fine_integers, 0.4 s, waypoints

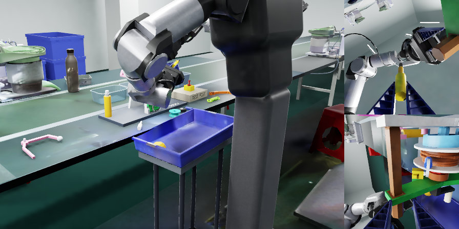R 425 22 237, -3 87 -50, 2 -50 -87, 32. L 292 59 237, 45 -88 14, 81 47 35, 16. Camera -569 1004 473, 64 -69 -33, -73 -68 1
42492,2202,23724,-20950,-343,201,3168,29206,5852,23684,9732,10917,-6090,1586

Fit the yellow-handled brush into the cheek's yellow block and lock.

42486,2193,23714,-20946,-340,199,3152,29366,6072,22984,14421,9444,-6716,0
